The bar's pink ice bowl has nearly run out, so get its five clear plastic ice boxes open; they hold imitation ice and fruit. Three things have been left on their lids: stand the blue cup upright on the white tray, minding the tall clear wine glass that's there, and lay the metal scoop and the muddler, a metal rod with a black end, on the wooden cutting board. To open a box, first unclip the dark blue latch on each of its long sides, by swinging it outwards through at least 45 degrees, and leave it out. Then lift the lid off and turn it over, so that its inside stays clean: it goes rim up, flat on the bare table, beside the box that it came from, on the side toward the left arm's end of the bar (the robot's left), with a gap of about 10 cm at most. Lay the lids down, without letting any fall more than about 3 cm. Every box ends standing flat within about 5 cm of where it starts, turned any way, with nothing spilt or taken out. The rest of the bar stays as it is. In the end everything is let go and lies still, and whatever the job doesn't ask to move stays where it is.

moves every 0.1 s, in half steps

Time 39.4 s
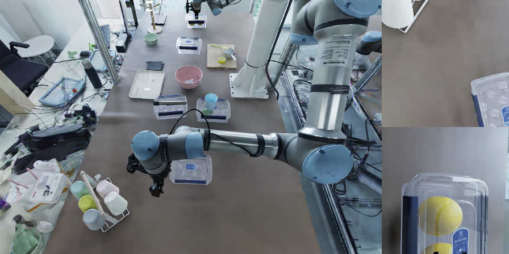C553 R515730750500579561500439579029 L472693323506600503528496596087

R499502474
R497500476
R498500478
R498500478
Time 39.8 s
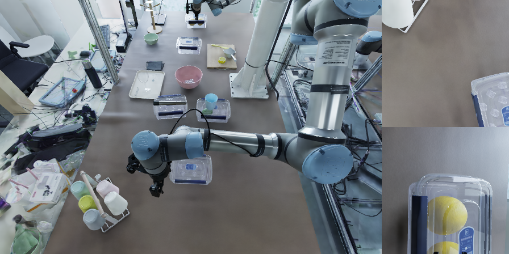C553 R515730747500579561500439579029 L472693323506600503528496596087

R498500480
R498498480
R498498478
R498500478
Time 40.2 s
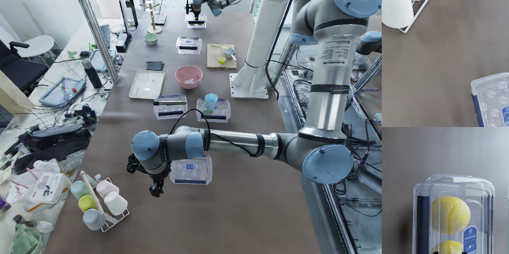C553 R515730745500579561500439579029 L472693323506600503528496596087

R498500478
R498502478
R500504478
R500506480
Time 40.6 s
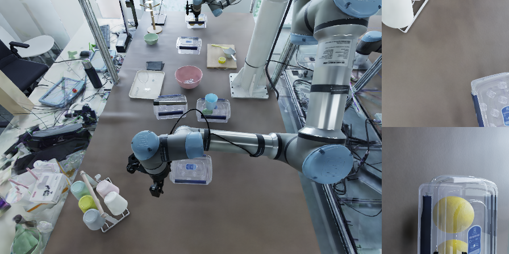C553 R515730743500579561500439579029 L472693323506600503528496596087

R498508482
R498508484
R499508486
R499508488
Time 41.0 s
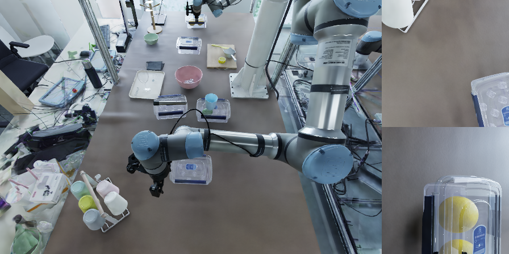C553 R515731741500579561500439579029 L472693323506600503528496596087

R499508490
R499508492
R499506494
R499506494
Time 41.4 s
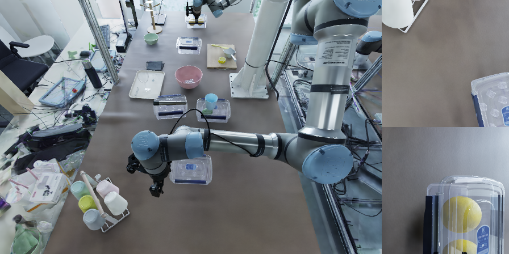C553 R515732740500579561500439579029 L472693323506600503528496596087

R499506494
R499506494
R498508496
R498508496
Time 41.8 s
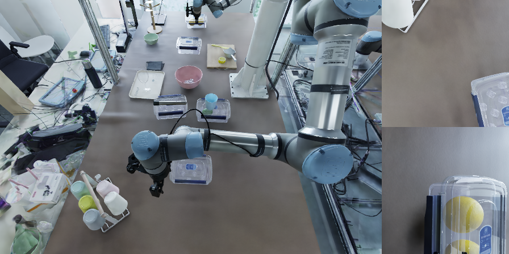C553 R515733739500579561500439579029 L472693323506600503528496596087

R498508496
R500508496
R500508496
R500508496
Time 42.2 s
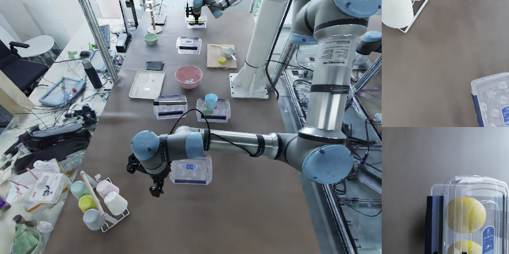C553 R515734739500579561500439579029 L472693323506600503528496596087

R500506496
R500504498
hold
hold
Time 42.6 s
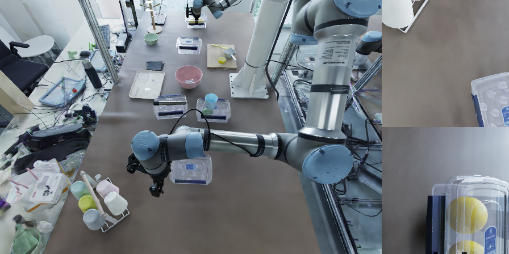C553 R515734739500579561500439579029 L472693323506600503528496596087

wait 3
R498502504510500501500
R499504508520500500500
R500504516526500499500
R500504520528500499500
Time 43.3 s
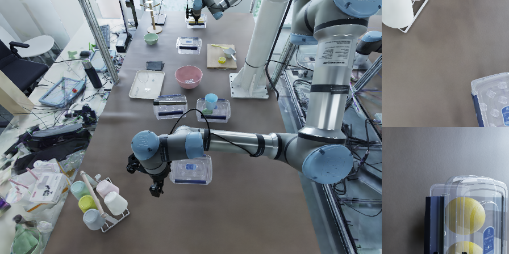C553 R514735739500576565500435576029 L472693323506600503528496596087

R500504522522500500500
R501502524514500500500
R501502524508500501500
R500500522
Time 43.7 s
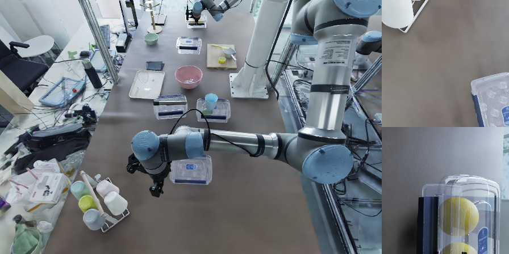C553 R514735742500570571500429570029 L472693323506600503528496596087

R500498518
R501496514
R501496512502500500472
R503496508500500500472
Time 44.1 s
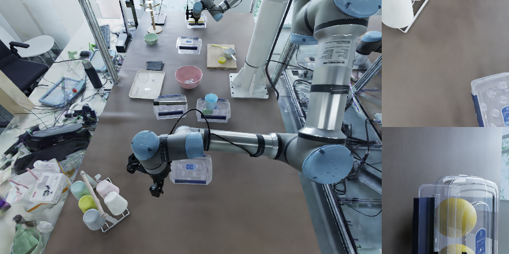C553 R514735743500570572500428570029 L472693323506600503528496596087

R503498506500500500472
R503498506
R502498504500500500476
R502498504500500498476
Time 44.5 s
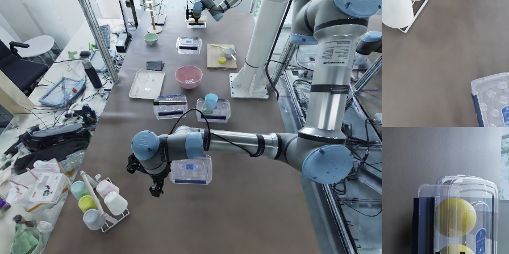C553 R514735744500570572500428570025 L472693323506600503528496596087

R502498502500500498476
hold
hold
hold
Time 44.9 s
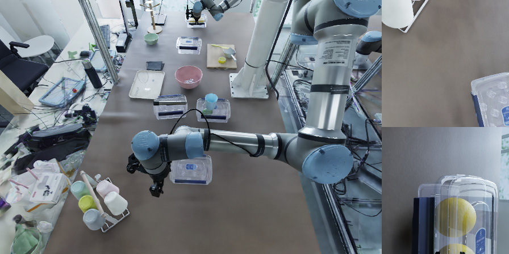C553 R515735745500570572500428570024 L472693323506600503528496596087

hold
R498494498
R498486500
R498476502
R498466504
R499458506
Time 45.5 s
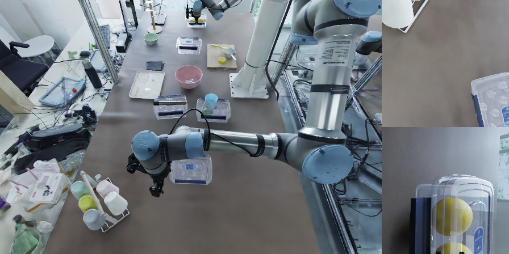C553 R515732745500570572500428570022 L472693323506600503528496596087

R499462506
R499460508500500502479
R499460508500500502480
R499456510500500502481
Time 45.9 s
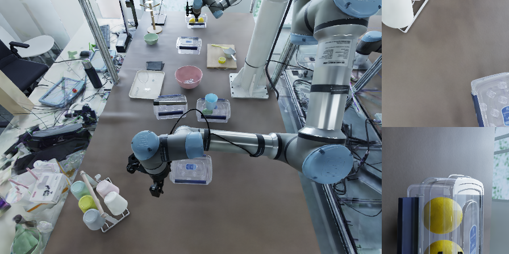C553 R515728745500570572500428570018 L472693323506600503528496596087

R499454510500500500482
R499452512500500500483
R499460510500500500484
R499460512
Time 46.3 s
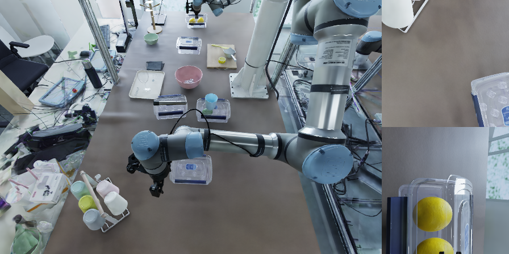C553 R515722747500570572500428570015 L472693323506600503528496596087

R500460514
R500458516
R500456518
R500456518
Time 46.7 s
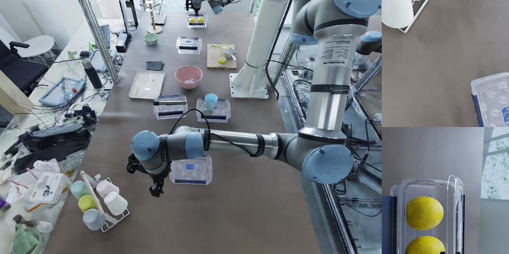C553 R515717748500570572500428570013 L472693323506600503528496596087

R500456516
R500454514
R499454512
R499452512
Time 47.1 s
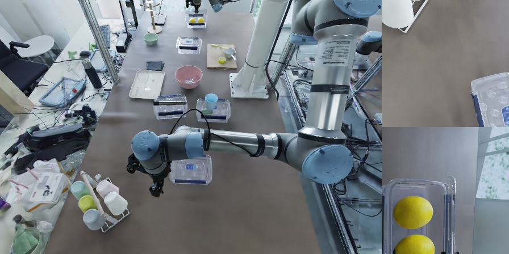C553 R515712750500570572500428570011 L472693323506600503528496596087

R499452512
R499454512
R499454510
R501452508
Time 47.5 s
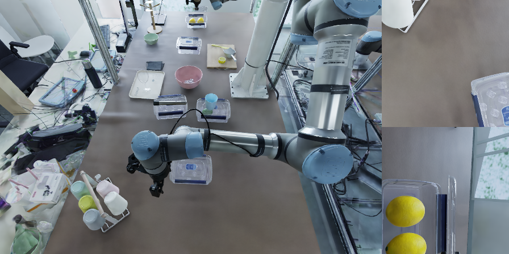C553 R515707751500570572500428570011 L472693323506600503528496596087

R501452506
R500450504
R500458504
R498456502
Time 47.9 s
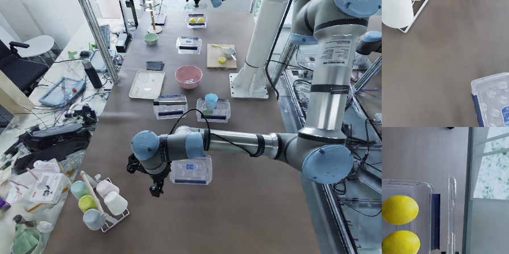C553 R515701752500570572500428570011 L472693323506600503528496596087

R498456502
R498462502
R498466502
R498470502
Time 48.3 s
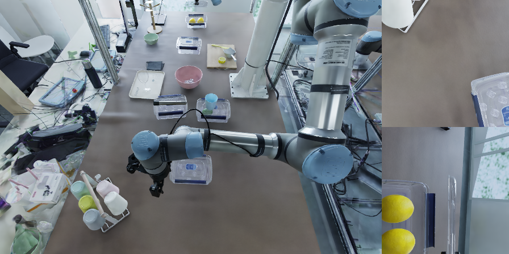C553 R515696753500570572500428570011 L472693323506600503528496596087

R498476500
R498480500
R498486500
R498492500
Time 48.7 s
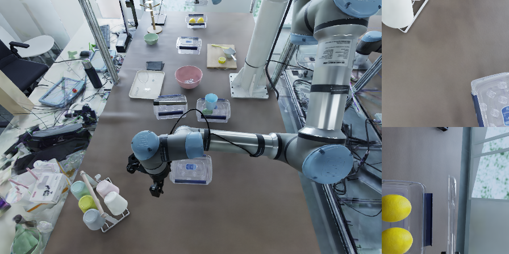C553 R515693753500570572500428570011 L472693323506600503528496596087

R498496500
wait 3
R499496492501502510490
R500494486502504518490
R503492475501508530490
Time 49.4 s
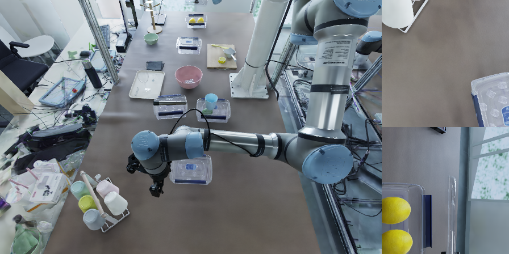C553 R514693752499570572502428570011 L472693323506600503528496596087

R506492465500512540490
R505494471500510534490
R507494467498510538490
R506494463497512543490
